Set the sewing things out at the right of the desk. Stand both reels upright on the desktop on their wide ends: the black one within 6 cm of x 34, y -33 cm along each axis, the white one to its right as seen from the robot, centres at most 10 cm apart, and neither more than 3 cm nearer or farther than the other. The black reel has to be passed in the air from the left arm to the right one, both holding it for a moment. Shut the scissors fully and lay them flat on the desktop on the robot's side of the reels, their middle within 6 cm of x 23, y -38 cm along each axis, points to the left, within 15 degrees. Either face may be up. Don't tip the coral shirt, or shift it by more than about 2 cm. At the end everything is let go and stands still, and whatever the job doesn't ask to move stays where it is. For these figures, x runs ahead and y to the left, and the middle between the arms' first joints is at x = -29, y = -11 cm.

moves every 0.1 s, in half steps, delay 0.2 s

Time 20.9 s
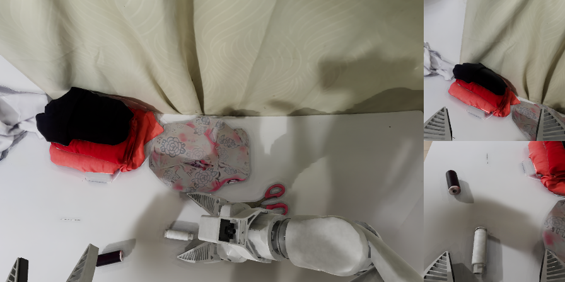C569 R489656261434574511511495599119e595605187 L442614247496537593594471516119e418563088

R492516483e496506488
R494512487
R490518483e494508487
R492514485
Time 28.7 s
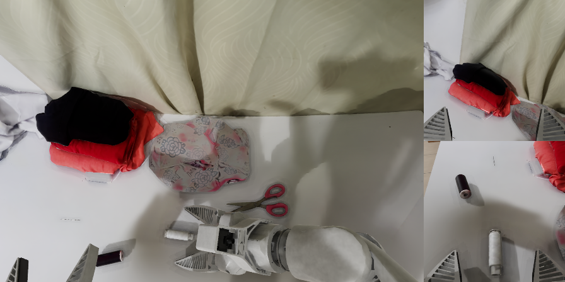C569 R488655255434574508513500599087e595606186 L442614247496537593594471516119e418563088

R500500500500500500460
R500500500500500500469
R500500500500500500485
R500500500500500500494
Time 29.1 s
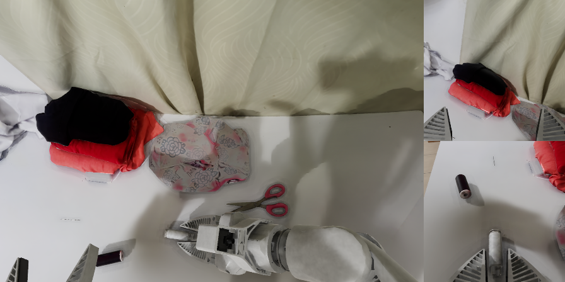C569 R488655255434574508513500599026e595606186 L442614247496537593594471516119e418563088

R500500500500500500494
R500500500500500500494
R500480500500500500504
R500460500
R501428504
R499404506
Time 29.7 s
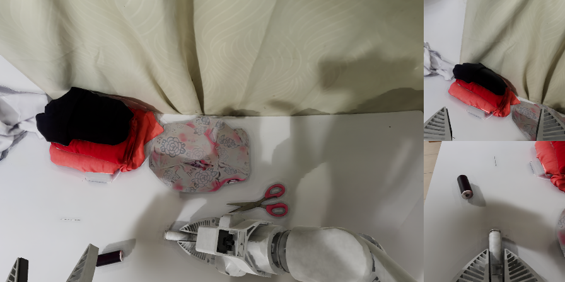C569 R488654255434574508512501599017e595606186 L442614247496537593594471516119e418563088

R497432506
R497470506
R498490502
R498492500
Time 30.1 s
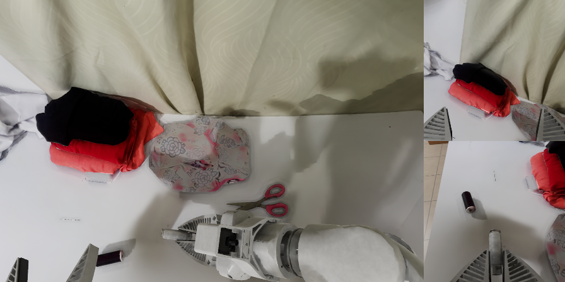C569 R488642255434575508513500599017e595603193 L442614247496537593594471516119e418563088

R498492500
R498492500
R500494500
hold
hold
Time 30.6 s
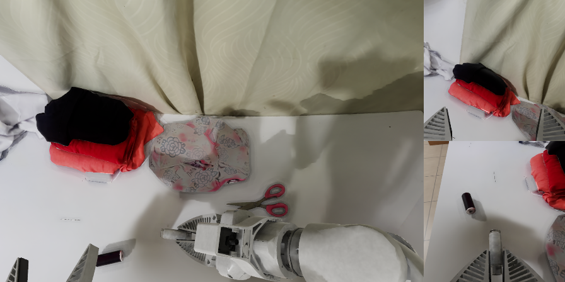C569 R488641255434574508513500599017e595603193 L442614247496537593594471516119e418563088

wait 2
R503500508502500500500e502500498
R509500525508500499500e506500497
R520500554518502498500e511498494
R533500578527504494500e517496490
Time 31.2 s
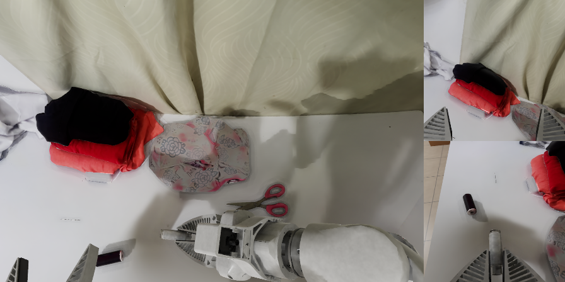C569 R488640256433574509512499599017e595603193 L442614247496537593594471516119e418563088

R546498597535504491500e522496487
R557494607541502488500e526496484
R568490616544500486500e528494482
R579484616550498479500e532492482
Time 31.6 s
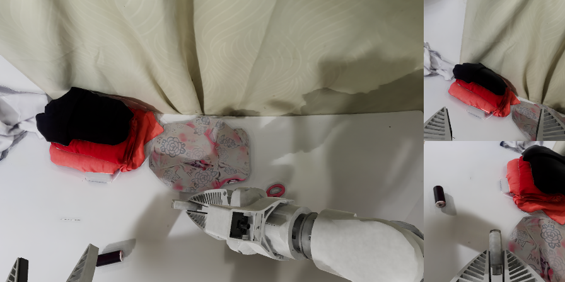C569 R494638272437573525513479597017e598602192 L442614247496537593594471516119e418563088

R586478611553494475500e534490481
R589472603554490468500e535488479
R589476593553486462500e537486479
R587476577553482456500e537484479
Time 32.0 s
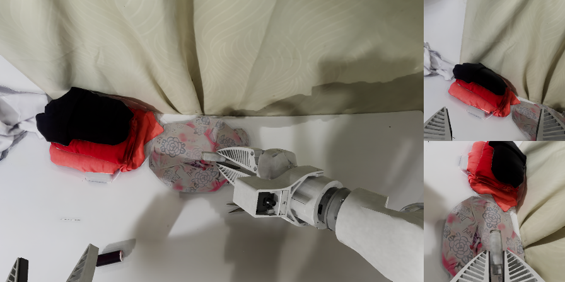C569 R507632293445569547507448585017e603600189 L442614247496537593594471516119e418563088

R587482563552478450500e539482476
R583494545545474445500e539480476
R581506531540472440500e537478477
R581518519534470437500e535478477
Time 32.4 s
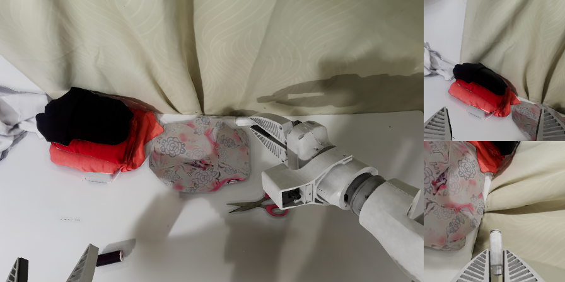C569 R526624311459561568474421555017e611596185 L442614247496537593594471516119e418563088

R582534507527468434500e533478477
R587548498521470433500e532476480
R592558491515472433500e530476480
R597560489509474434500e528476482
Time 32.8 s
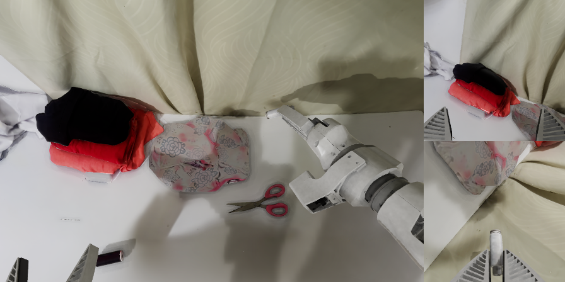C569 R542626315470559575432432526017e618592181 L442614247496537593594471516119e418563088

R601562484505478437500e524476485
R603558484502480441500e522478485
R601554482499484448500e518480487
R593548483496488456500e517484490
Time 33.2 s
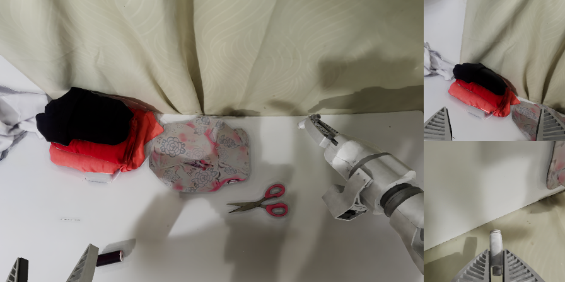C569 R560636314485563576406468508017e623587179 L442614247496537593594471516119e418563088

R578538483495490464500e513486490
R563526487496492472500e509490493
R539520489498496482500e505494495
R519514491497498492500e502498498
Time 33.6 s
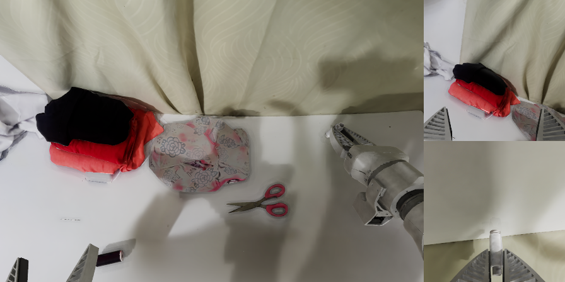C569 R575643312496566575400493501017e626584177 L442614247496537593594471516119e418563088

R507512495
R503510495
R501508496
R503508495
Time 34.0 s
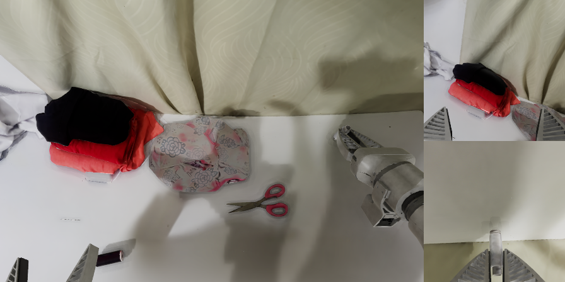C569 R579644311499567574400500499017e626584177 L442614247496537593594471516119e418563088

R501508496
R504506497
R504504499
hold
hold
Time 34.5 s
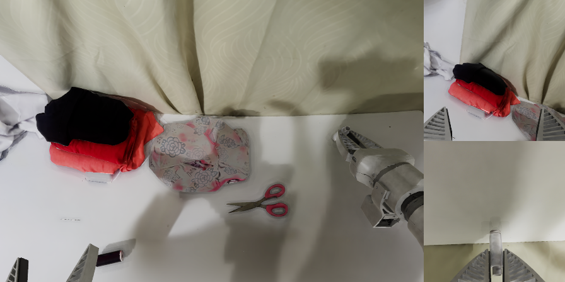C569 R579645310499567574400500499017e626584176 L442614247496537593594471516119e418563088

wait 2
R500504500
R500506500
R498508498
R498508498
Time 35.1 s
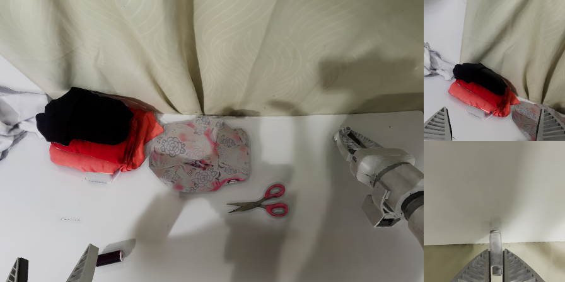C569 R580645311500567574400501499017e626584176 L442614247496537593594471516119e418563088

R498508498
R498506500
R498506500
R498506500
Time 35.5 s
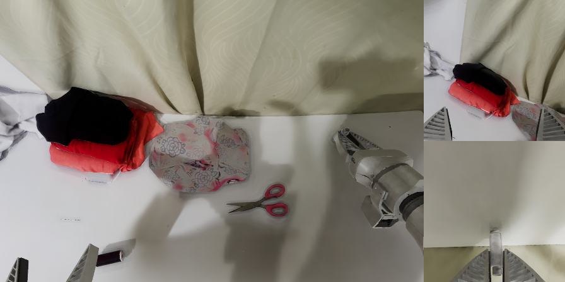C569 R580647310500567574400501499017e626584176 L442614247496537593594471516119e418563088

R498506500
R498508500
R498508500
R498508500
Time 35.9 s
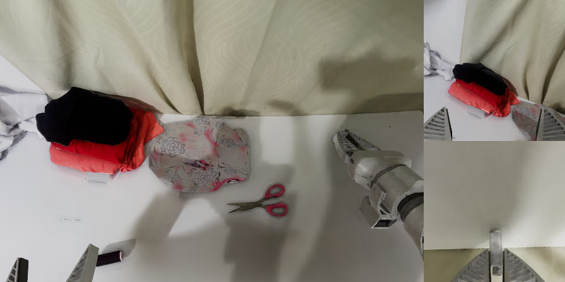C569 R580648310500567574400501499017e626585176 L442614247496537593594471516119e418563088

R500500500
R500500500
hold
hold
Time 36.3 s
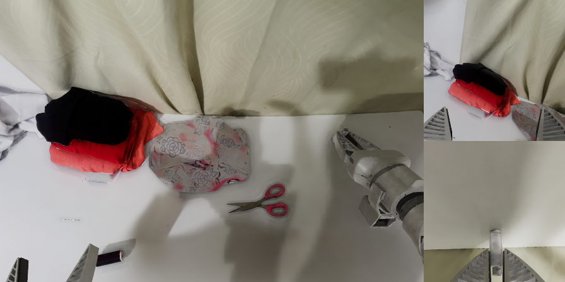C569 R580648311500567574400501499017e625585176 L442614247496537593594471516119e418563088

R500502498500500500540
R500502498500500500540
R498500500500500500540
R498500500500500500519
R499478490500500500510
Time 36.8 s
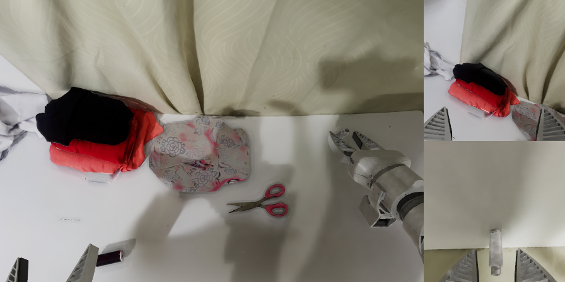C569 R580648311500567574400501499051e625585176 L442614247496537593594471516119e418563088

R500456482
R502430473
R503422463
R502436469e516478484
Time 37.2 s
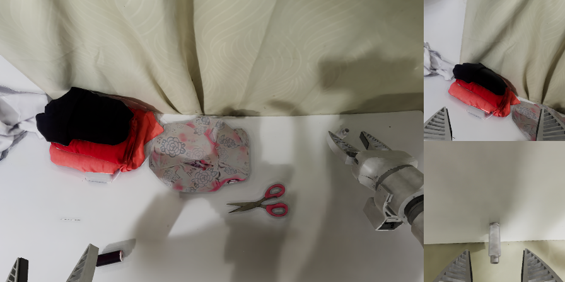C569 R580642308499567574400500499069e628582175 L442614247496537593594471516119e418563088

R503458479e502502486
R495496478
R494504489
R497502496
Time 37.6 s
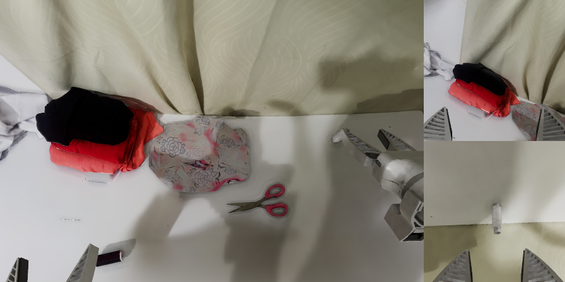C569 R581630304500567574400501499069e631577173 L442614247496537593594471516119e418563088

hold
hold
R498496500
hold
hold
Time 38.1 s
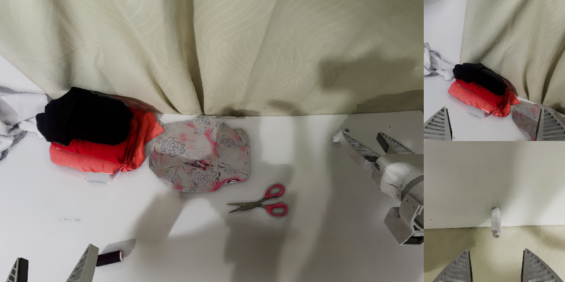C569 R580631303500567574400501499069e631577173 L442614247496537593594471516119e418563088

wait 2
L506500501500502500500e498502502
L521502509502510502500e489504510
L545506516503520506500e478510519
L564510522505530509500e468514529
L582514523506540511500e459516538
L594522519506548513500e452516547
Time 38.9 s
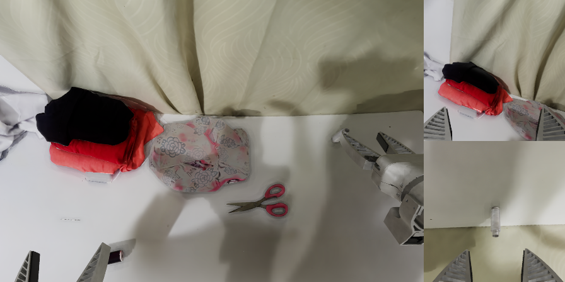C569 R580631303500567574400501499069e631577173 L448614249503536593596473507119e415564090

L601528512506554517500e447516558
L598538505505558520500e443514566
L590548496503560524500e440510577
L577556485502562526500e441504583
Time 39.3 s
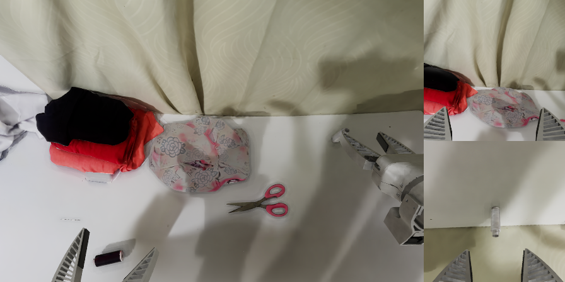C569 R580631303500567574400501499069e631577173 L467619252532533589595482473119e406567100

L558564478498562529500e442498589
L531568476494560531500e446490592
L505568475492558533500e450482594
L477564477490552534500e456474593
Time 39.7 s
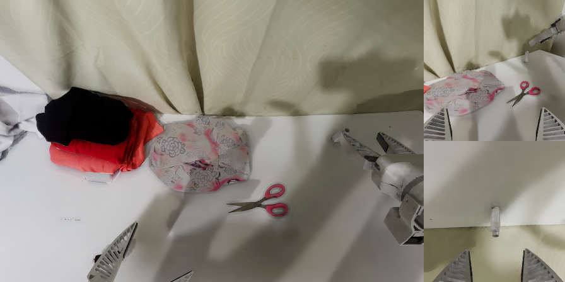C569 R580631303500567574400501499069e631577173 L482630248560542568576497435119e395567116

L451554482489548536500e462466590
L432542489487542536500e468460587
L417528497487536534500e475454580
L409514500486530532500e482452571
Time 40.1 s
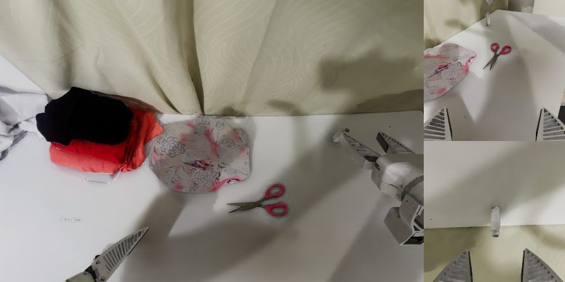C569 R580631303500567574400501499069e631577173 L477642242568561540547505412119e387562133

L406500505488524532500e486452560
L413490510490518528500e491454552
L422484509491512523500e494458543
L433480509493508519500e496464533
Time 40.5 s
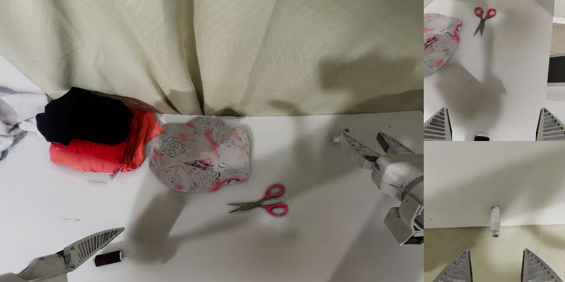C569 R580631303500567574400501499069e631577173 L460645241559578520527503404119e383554146

L452484505492506515500e500474526
L471488506495504509500e500484518
L487494506e499492506
L494498503
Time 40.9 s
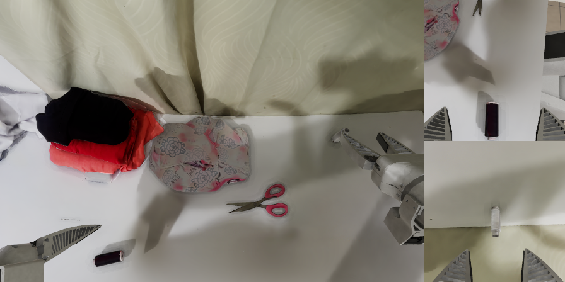C569 R580631303500567574400501499069e631577173 L449642242551585512521501402119e382548152

hold
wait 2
L506516503e501500508
L523554507e502498528
L530580510e504492542
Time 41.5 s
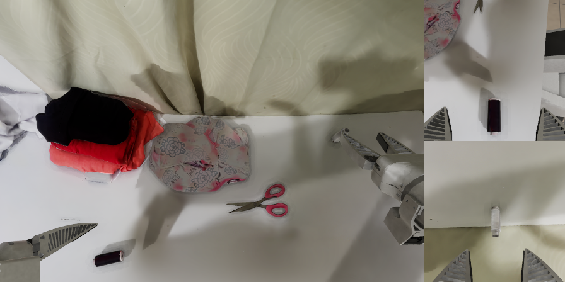C569 R580631303500567574400501499069e631577173 L448642242550586511521500402119e383547154

L518562512e503490536
L504522514e502492516
L499500510
L501496506
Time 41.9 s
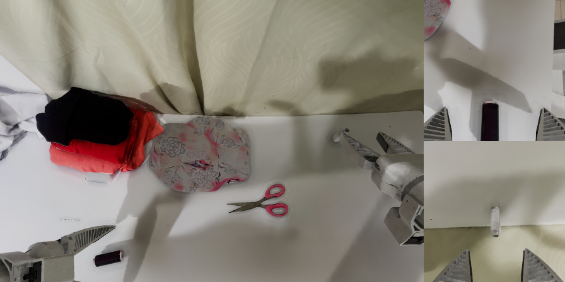C569 R580631303500567574400501499069e631577173 L452655242550586510521500402119e383546160

hold
hold
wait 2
L502500500502500500460
L502500500500500500460
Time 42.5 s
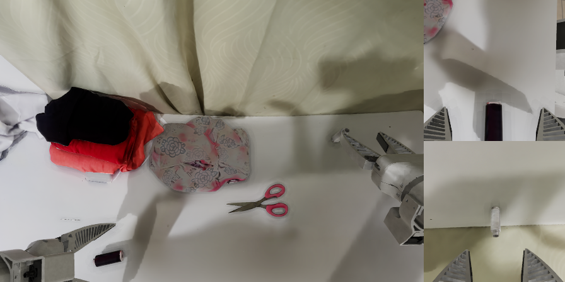C569 R580631303500567574400501499069e631577173 L452655243550586511521500402119e383546160

L501504496500500500460
L498498502500500500460
L498500500500500500460
L500500498500500500472
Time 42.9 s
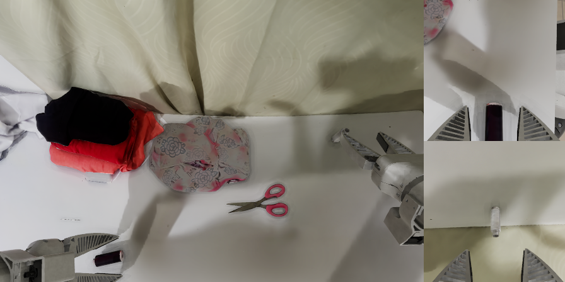C569 R580631303500567574400501499069e631577173 L452655243550586511521501402067e383546160

L500500500500500500488
L500502498500500500493
L500500500500500500493
L500500500500500500493
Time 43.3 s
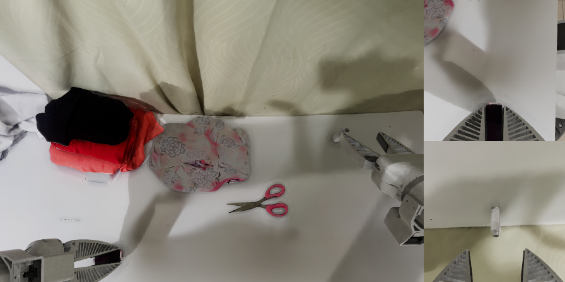C569 R580631303500567574400501499069e631577173 L452655243550586512521501402021e383546160

L500484498
L500466498
L499446494
L499434492e499516476
L501460494e498518484
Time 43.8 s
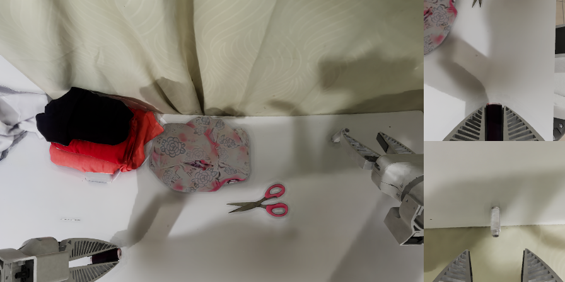C569 R580631303500567574400501499069e631577173 L452649244550586512521502402021e383546158

L502484502
hold
hold
hold
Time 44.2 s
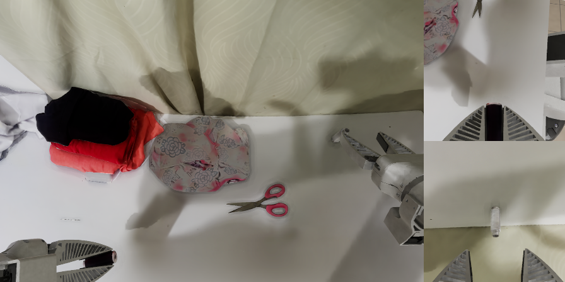C569 R580631303500567574400501499069e631577173 L453643243550586511521501402021e383548156

hold
L504500499e500500502
L516500498499498494490e500504498
L534498495496494486490e501512494
L553496491495490476504e501522490
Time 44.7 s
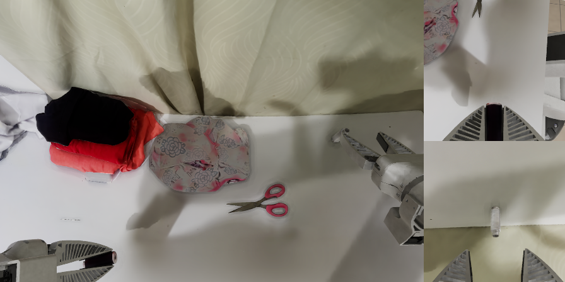C569 R580631303500567574400501499069e631577173 L453643243551586511521501402021e383548155

L568490495496488470500e502528484
L578486493493484465500e503534481
L588476496492480457490e505540479
L591464502490476453490e507544475
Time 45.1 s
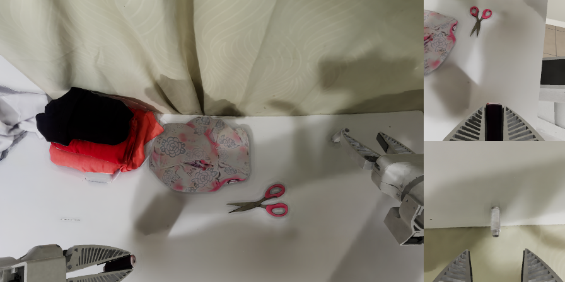C569 R580631303500567574400501499069e631577173 L464641241563576512527493404021e383553153

L592456506487474449504e510550472
L587446518486470445500e514554472
L579434532484466444500e518556469
L566428541482462442490e522556467
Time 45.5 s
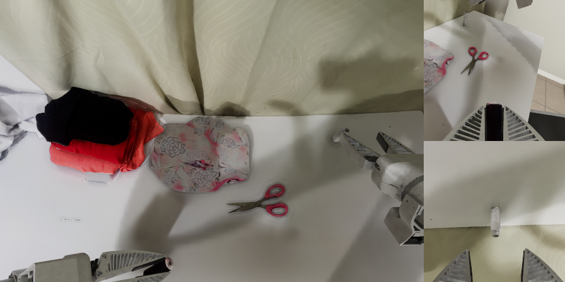C569 R580631303500567574400501499069e631577173 L483634241583553519537473411021e385561148

L551426549478458440490e525558464
L532430556473458439504e529558464
L514438561469458440500e533558463
L499448567466456440500e537558463
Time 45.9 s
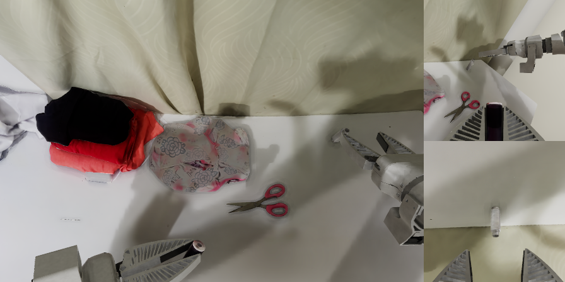C569 R580631303500567574400501499069e631577173 L495621247591524534542449425021e388571143

L487462566462458441500e541556464
L476480564460460441490e544552466
L470496561456462441490e546550467
L469512553454466444504e548546467
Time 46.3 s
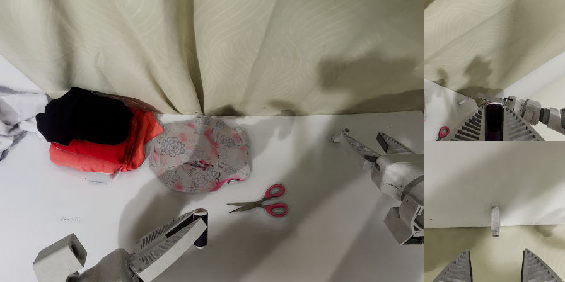C569 R580631303500567574400501499069e631577173 L497609261580495560527414457021e396584135

L474526544454472446500e550544469
L479536535454476448500e551540473
L487544526457478449500e549536475
L496548517459482453500e547530477
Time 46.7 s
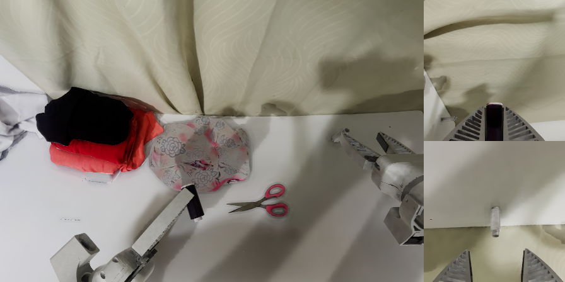C569 R580631303500567574400501499069e631577173 L493610269564489576500401487021e404592130

L502550512462488457490e546528480
L509544507464490459504e544524482
L516540502469494464500e538520485
L518534498474496469500e533514487
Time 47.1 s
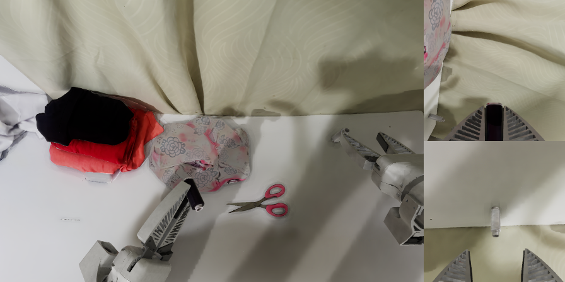C569 R580631303500567574400501499069e631577173 L493619273551494586463408515021e414599126

L516528498478496475490e527512490
L512522496483498482490e519508493
L506516499490498489504e512504496
L502510500495500495500e506502497
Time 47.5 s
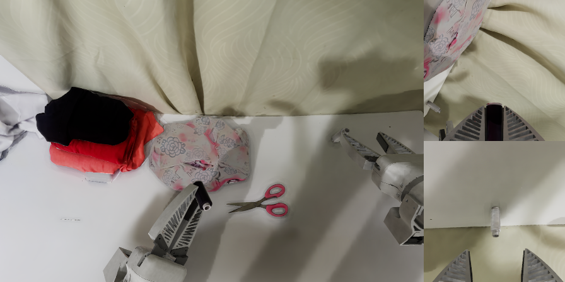C569 R580631303500567574400501499069e631577173 L496624273548498588446420527021e420601124

L500508500
hold
hold
L502502498500500500490
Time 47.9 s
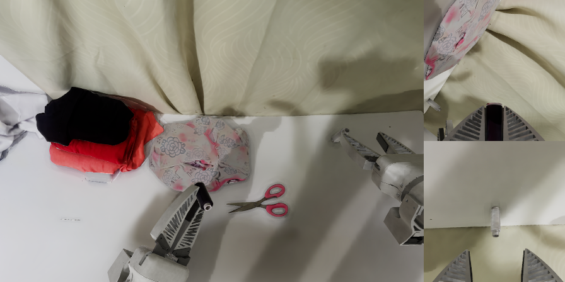C569 R580631303500567574400501499069e631577173 L497626273547499588443424530021e422602123

hold
R490502499498498502500e500500502 L500502500500500500504
R459504494497496510500e499498508
R419504487493492519500e500494516
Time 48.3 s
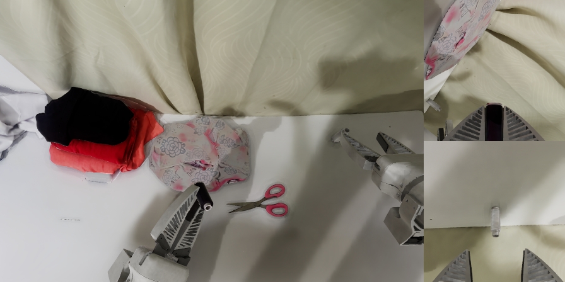C569 R580631303500567574400501499069e631577173 L497626273547499588442424530021e422602123

R384496480490488528500e500490526
R364482476489488534500e501484534
R352474466483488541500e503478536
R351462458482490543500e503472538
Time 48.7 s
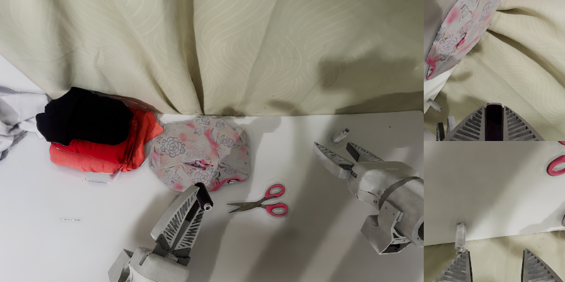C569 R562634297484572567401485493069e631576176 L497626273547499588443424530021e422602123

R356454451480492543500e505468538 L500500500500500500490
R365448446475494542500e505464538
R386440449473500540500e505460536 L500500500500500500504
R403434455473504538500e506458529
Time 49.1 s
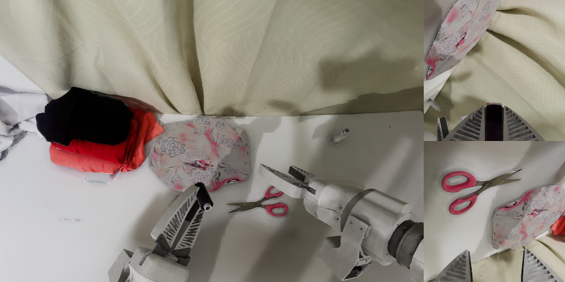C569 R531632283457574551411454493069e631572182 L497626273547499588442424530021e422602123

R422438460473508536500e507458523
R439440468472512532500e508458517
R454446476473514526500e508462513
R466450487479512521500e506466511
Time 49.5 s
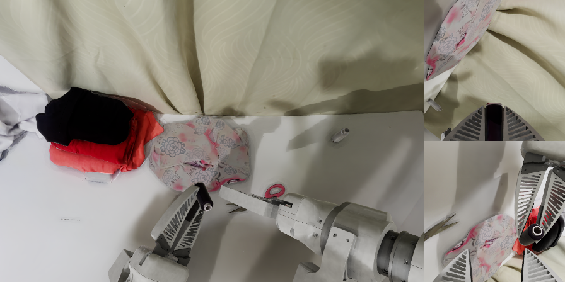C569 R511623270439571535427432509069e632565187 L497626273547499588442424530021e422602123

R477458491482512517500e505472505 L500500500500500500490
R488466498487510512500e504478501 L500500500500500500504
R494478501493506507500e504486499
R499488506e502492500
